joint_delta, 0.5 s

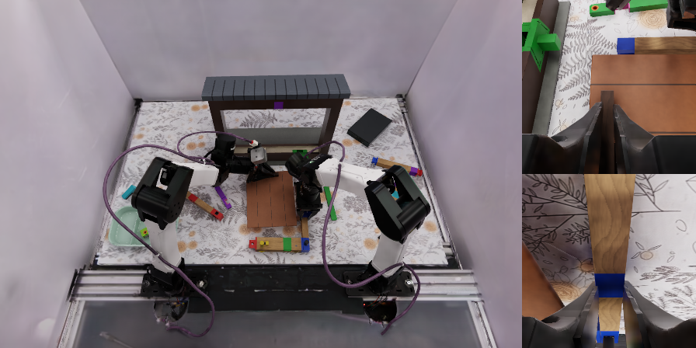R joints 38 103 65 -48 -2 39, 216 -99 24, 2 6 -100, -1 -100 -6, 20. L joints -24 111 55 24 59 33, 350 6 79, 6 -96 -26, -100 -4 -9, 11. Camera -179 23 949, 51 2 -86, 0 -100 -2

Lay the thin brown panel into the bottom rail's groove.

R501512499495506501480 L497564464577528496489
